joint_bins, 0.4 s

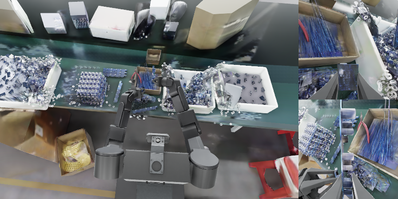R joints -44 2 24 -74 -55 -9 67, 590 22 238, 41 71 -58, 41 -71 -58, 12. L joints 23 -7 -10 90 41 4 -57, 550 104 174, 69 -53 -50, -28 -83 49, 25. Camera -105 33 1291, 46 1 -89, 6 -100 1

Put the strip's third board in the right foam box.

128 129 130 128 127 128 127 0 154 119 106 100 102 150 79 0
